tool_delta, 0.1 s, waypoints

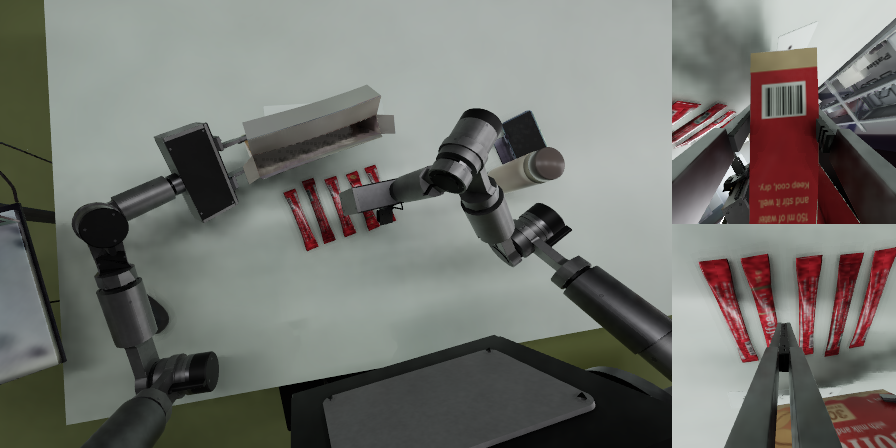R 149 665 115, -14 99 6, -96 -12 -25, 0. L -73 640 219, 73 41 55, -26 -57 78, 45. Base. Camera 723, 13 99 9, 99 -13 0

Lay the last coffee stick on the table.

R472484491492490505500 L505476512515500454493 B500500500
